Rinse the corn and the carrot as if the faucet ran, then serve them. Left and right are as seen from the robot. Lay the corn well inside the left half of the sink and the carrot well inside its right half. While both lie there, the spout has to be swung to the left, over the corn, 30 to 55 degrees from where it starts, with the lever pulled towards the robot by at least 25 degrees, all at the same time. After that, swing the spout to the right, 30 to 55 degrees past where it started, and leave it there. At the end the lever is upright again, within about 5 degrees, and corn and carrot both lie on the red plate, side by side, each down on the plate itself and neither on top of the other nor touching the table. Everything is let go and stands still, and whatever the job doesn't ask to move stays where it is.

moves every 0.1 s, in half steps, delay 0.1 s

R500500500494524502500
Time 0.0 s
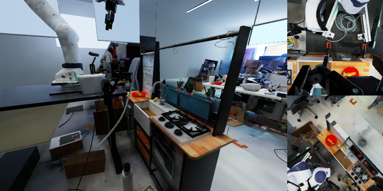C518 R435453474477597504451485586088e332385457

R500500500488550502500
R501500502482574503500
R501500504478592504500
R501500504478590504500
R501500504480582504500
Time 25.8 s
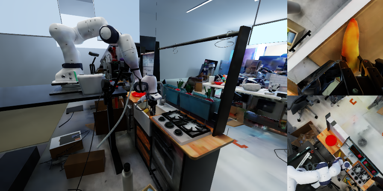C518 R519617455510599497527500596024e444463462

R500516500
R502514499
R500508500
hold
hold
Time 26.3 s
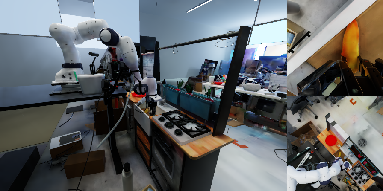C518 R519620455510599497527500596024e444467462

hold
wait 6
R500500500500500500528
R500498500500500500528
R500498500500500500528
R500498500500500500519
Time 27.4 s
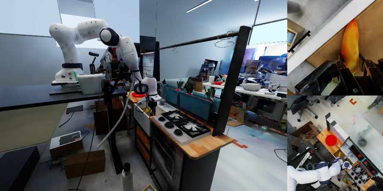C518 R519620455510599497526500596037e444465463

R499472498500500500510
R499444498
R497406497
R493394498
R494390502499492498500
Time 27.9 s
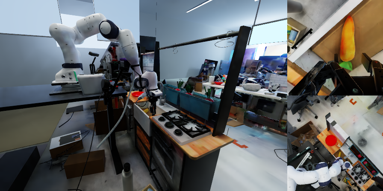C518 R520606454510599497526500596052e444454463

R500392506501484496500
R508412514502474491492
R513428517503468489492
R515448516502466487488
R516452518500466487494
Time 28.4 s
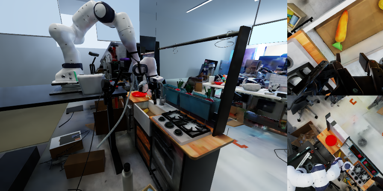C518 R522583457517599500506499600043e440433460

R517452520500466487489
R517450522502464487494
R513448523502464487490
R508448525502466487495
R484460543502480493495
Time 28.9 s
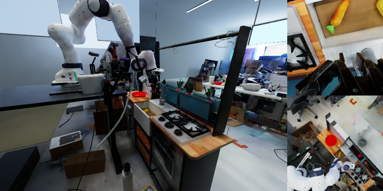C518 R526570462527596507473500596029e435425455

R464472555501490498500
R472486538
R481494533
R484500536
R483500553
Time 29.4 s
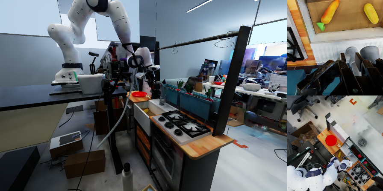C518 R520565472528595510466500594026e433419457

R488496556
R499496544
R500500542
R503500503
R506500465
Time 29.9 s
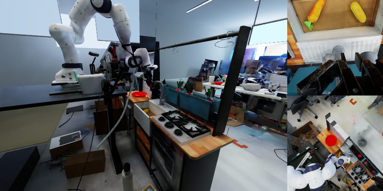C518 R518565485528595510466500594026e433418464

R530498439507492496500
R550500450513484494500
R548502471513486496500
R547504482511484497500
R549498502513482496500
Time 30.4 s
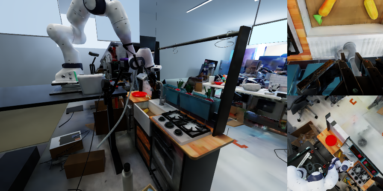C518 R525565473530594518458496591026e432424448

R554498492513484496500
R531502484508490498500
R522500497508492498500
R525496507508492498500
R529498493508492498500
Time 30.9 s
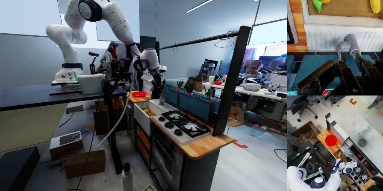C518 R534565472529591529448490585026e431433437

R523502487505494496500
R518500497505494496500
R518498499504494499500
R519498494504494499500
R519498492504496499500
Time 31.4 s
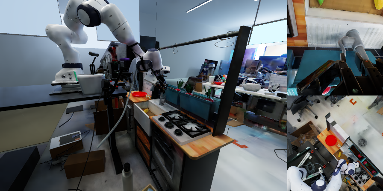C518 R538565471529589535443487581026e431438432

R514498498504498499500
R508498498
R506498498
R504498499
R504498499
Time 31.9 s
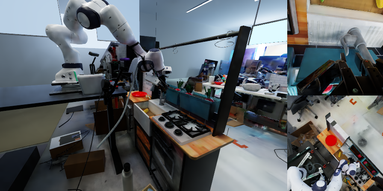C518 R540565470528589536441486580026e431441431

R503498497
R503498497
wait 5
R507520508
R514540519
R520552523
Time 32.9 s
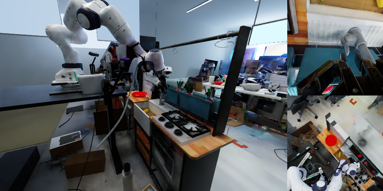C518 R541567471528588537441485580026e431442431

R520546519
R515528508
R509520503
R505512503
R504508505
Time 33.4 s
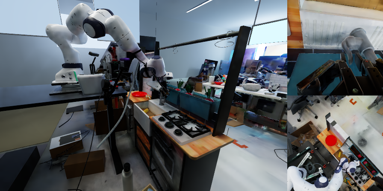C518 R544576475529588537441486580026e435451435

R504504501499500498488
R502502499499500498488
R502502499500500500476
R500502500500500500486
R502502499500500500487
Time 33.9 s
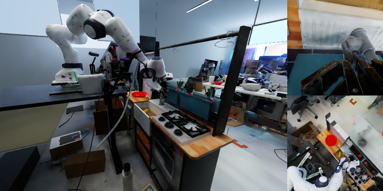C518 R544577475529588537441486579012e435452435

R501502498500500500489
R499502496500500500489
R494502495500500500489
R487502491
R479502487
R473504485
R467508481
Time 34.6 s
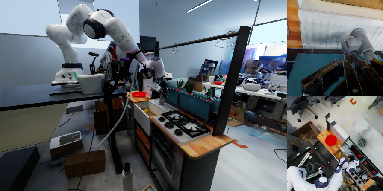C518 R544577475530588538441487579012e435452434

R465510481
R470512484
R475510487
R474512485
R473514485
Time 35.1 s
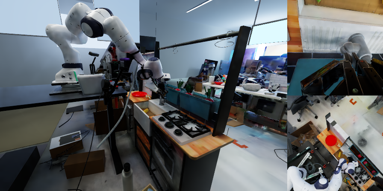C518 R540578474530587538441486579012e434451432

R473514485
R475516487
R478516488
R480514489
R483512491
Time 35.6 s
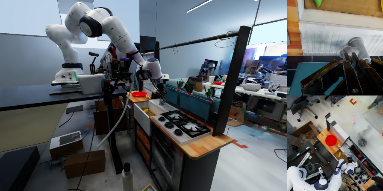C518 R538579473530587538441486579012e433450431

R484512490
R485510492
R487510491
R487510491
R488508493
R488508493
R488508493493500506516
R489508493490498507516
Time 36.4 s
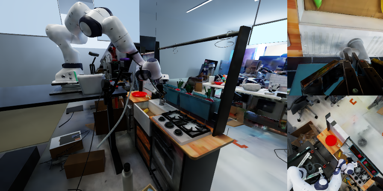C518 R537579472530588538441486579012e433450431

R484508490490498509516
R493500496493500504508
R481498493493500506500
R476494490493500506500
R477492492493500504484
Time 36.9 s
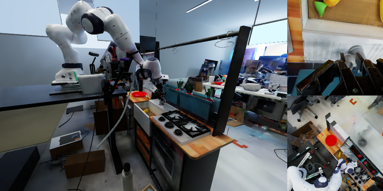C518 R534580470524592531441489580028e434447435

R478496490493500504484
R487498498497500503474
R497496503498500501485
R512492507505500496488
R522488512510502493500
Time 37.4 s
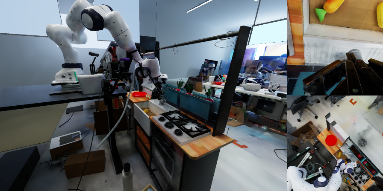C518 R532579469524593530441490580000e434444435

R517492509509502495500
R512496507507500496500
R516492512507500496500
R521492513507500496500
R512496505506500498500
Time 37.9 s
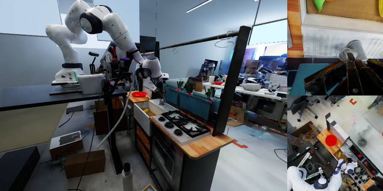C518 R537578471529589536441487580000e433447433

R509496510
R511494509
R511496509
R509500508
R506500507
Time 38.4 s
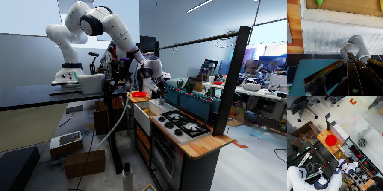C518 R539577472529588537441486579000e433449432

R505500503
hold
R499500504
R499500504
hold
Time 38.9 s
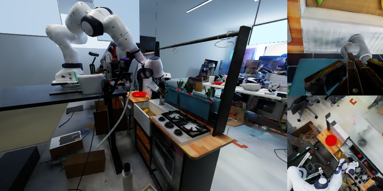C518 R540577473529588537441486579000e434449433

hold
R488482493
R474466485
R450454486492512502514
R435458492487522504511
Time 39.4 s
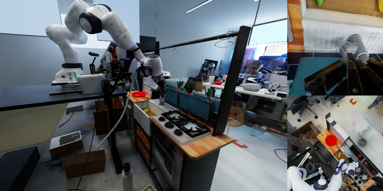C518 R537573471529589536442486580001e433444433

R452478506488516502510
R459482510489518503512
R452486500487526506513
R434476510483530505521
R436472532483530505512
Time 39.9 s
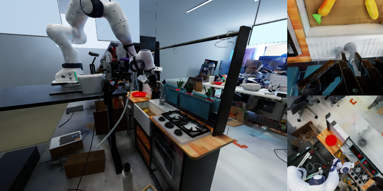C518 R524567471530593521460493591024e432426445

R444482536487532506521
R447486539489532505511
R468492524494518502509
R479494527496518501508
R480498529500522500507
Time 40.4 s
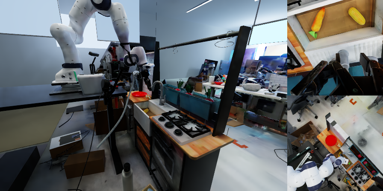C518 R512563481529596505483500598046e430413472

R473496544498520501508
R483494534498510501500
R489496512498510501507
R489498505501512502507
R486496523501510502507
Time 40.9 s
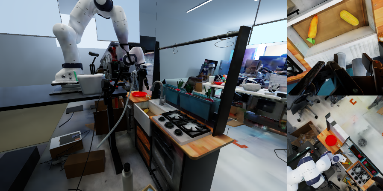C518 R507563488528596501497500600060e429411484

R487494527498508501500
R491496511498508501500
R492498507498506501500
R492498509500506500500
R492496509500506500500
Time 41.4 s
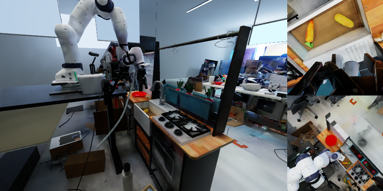C518 R505562493528596499503500600060e427411489

R491498511500506500500
R495496504
hold
hold
hold
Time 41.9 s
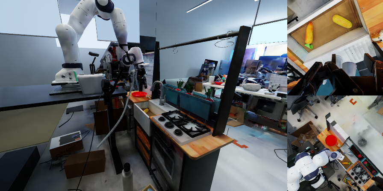C518 R504562495528596498506500600060e426410492

hold
hold
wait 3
R523504501
R547508503
R569514500
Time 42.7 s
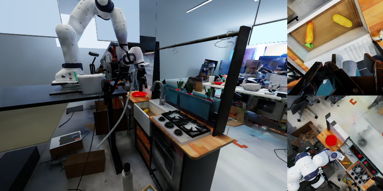C518 R507562495528596498506500600060e427411491

R571516499
R542512473501488502500
R513506446501476502500
R502502422502474499500
R508498424501476498500
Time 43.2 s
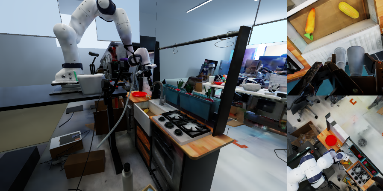C518 R517564485527596501493501600061e432416482

R509500462502486499500
R517502468502486499500
R529504458500480500500
R525504459500486500500
R531504464502488501500
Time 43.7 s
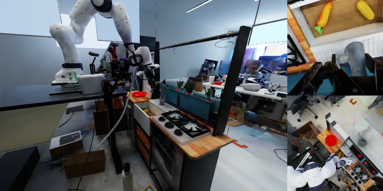C518 R521564473527596505480501598061e433417468

R534502481502482499500
R548502471500482500500
R545504463500484500500
R499506484502492501500
R456504492502500501500
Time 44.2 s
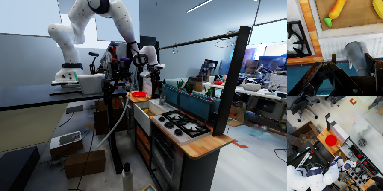C518 R529564465525596509467500594061e434420458

R428510482500510500493
R433510472498518501493
R440518468499520502494
R466510483500512500500
R490530486500516500500
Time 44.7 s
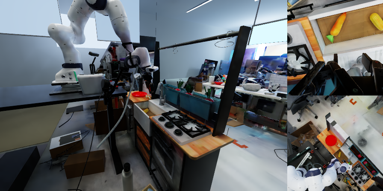C518 R513567459525597506478500598053e433419458

R503554482499526502500
R506562484499524502500
R514560490499522502500
R516558485501526502500
R518564482499526502500
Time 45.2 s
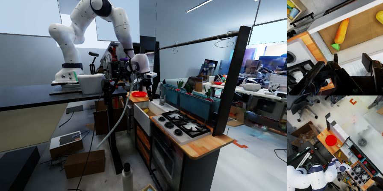C518 R514579456523597501499500600053e437426461

R517570493499520502500
R517568495499518502500
R519568492501516502500
R512552492500510500500
R508542498
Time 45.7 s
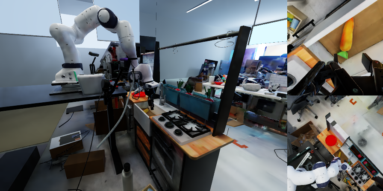C518 R517597453520598497517500599053e443442465

R507534502
R507538504
R507536502500502500500
R506524500
R504518501
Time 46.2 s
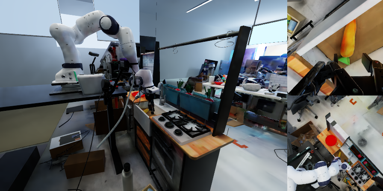C518 R518604454520598497517500598053e444450465

R502518501
R502518501
R502518501
R504518501
R502514501
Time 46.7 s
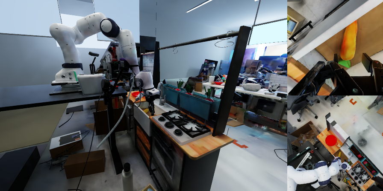C518 R518608454520598497517500598053e444454465

R502508501
hold
hold
hold
hold
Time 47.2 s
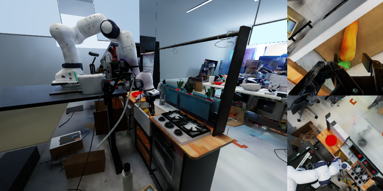C518 R518609454520598497518500598053e445456466

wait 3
R502518499500504500500
R502532499
R504530501498504501500
R504522501
R504514501500504500500
R502520501
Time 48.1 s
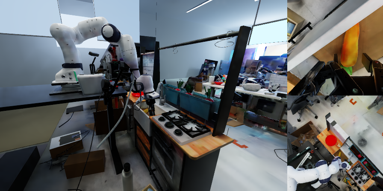C518 R519615454520598495521501598053e445461467

R502520499500504500500
R504514501
R502512501
R502514499500502500500
R501512498
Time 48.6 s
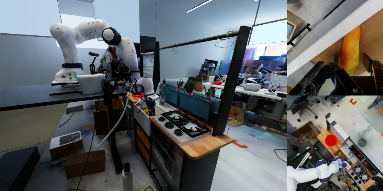C518 R519619454520598495523501597053e445465468

R502506499500502500460
R501500502500502500460
R500500500500500500460
R500500500500500500460
R499500498500500500470
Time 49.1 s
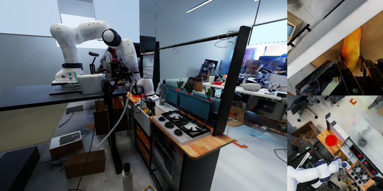C518 R520620454520598495524501597027e444467469

R500500500500500500476
R500500500500500500476
R500500500500500500476
R498474499
R497446497
R494408493
R489390493
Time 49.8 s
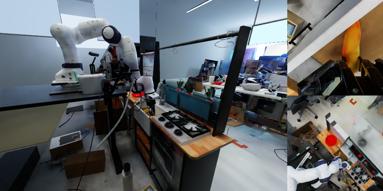C518 R520614454520598494524501597024e444460468

R475396499501490504490
R463406509502482506490
R452436521500472508490
R445458527500466508490
R449476545501468510490
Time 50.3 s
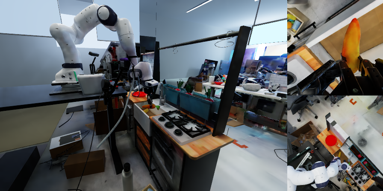C518 R511591456515599498505502600024e441435467

R457474553500472508490
R471476542500478506490
R473480548500482506490
R470486553500482506490
R468482566500480506490
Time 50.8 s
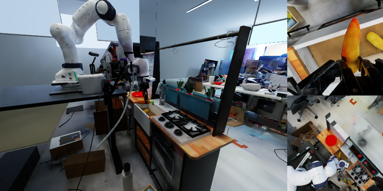C518 R503586467510600500486501599024e439428469

R479486542501488502490
R482490539501494502490
R482492545501494502490
R474490573501492502490
R483490549
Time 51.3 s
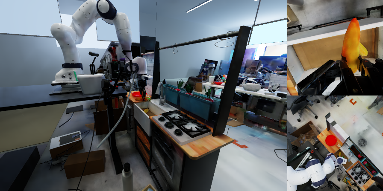C518 R497584484506600502475500597024e437424476

R487494539
R489496545
R480494573
R486494550
R491494538499498498490
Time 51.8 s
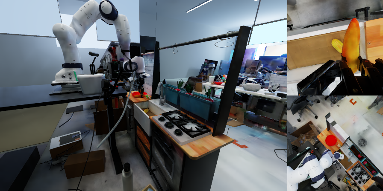C518 R493583498506600502474500597024e435422486

R491496545
R485496574501498498490
R488496552
R493496540499498496490
R495496545501496496490
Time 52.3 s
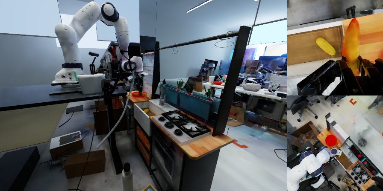C518 R490582509508600502473500596024e433422494

R489496574501494496490
R491498553
R498500540501498496490
R497500547501496496490
R491502574503494495490
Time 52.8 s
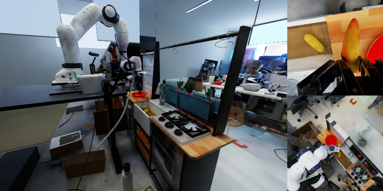C518 R489582522511599503469500595024e430422501

R493500552
R498500542501498498490
R499500546501496496490
R494500577501494496490
R493502552
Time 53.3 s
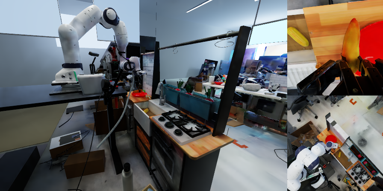C518 R487581538513599506465499594024e427423509

R498500540499498496490
R499500546501496496490
R493500575503494495490
R493502552
R500508540501496498490
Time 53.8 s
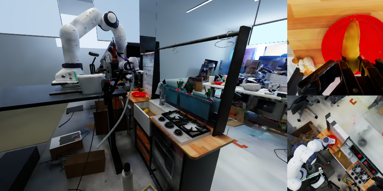C518 R484581555517598507461500592024e422426519

R499512546501496496490
R494516569501494496490
R492512548
R502522514
R509530495
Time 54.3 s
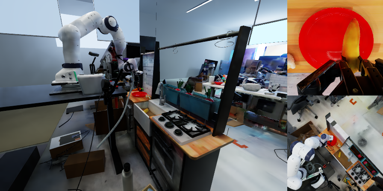C518 R483584565518598508458501591024e419431525

R505538503
R502530512
R502518508
R503514503
R501514504
